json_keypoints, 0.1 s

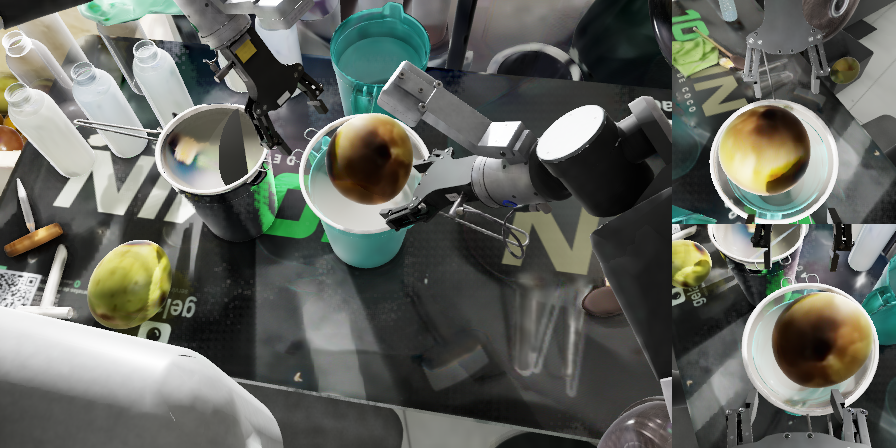R 377 -169 254, 20 57 -80, 93 -36 -2, 70. L 444 -19 251, -26 -57 -78, -92 40 1, 70. Camera 46 -194 864, 40 15 -90, 23 -97 -6
{"right": {"points": [352.6, -237.4, 349.0, 335.1, -152.9, 254.4, 418.9, -185.0, 252.8]}, "left": {"points": [474.8, 49.0, 345.3, 402.6, -1.1, 251.8, 485.6, -36.8, 250.6]}}

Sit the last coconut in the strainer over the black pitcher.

{"right": {"points": [330.1, -223.4, 379.5, 301.3, -141.4, 285.5, 387.6, -164.0, 281.8]}, "left": {"points": [456.1, 96.0, 364.7, 383.6, 42.2, 273.7, 466.8, 7.1, 272.9]}}
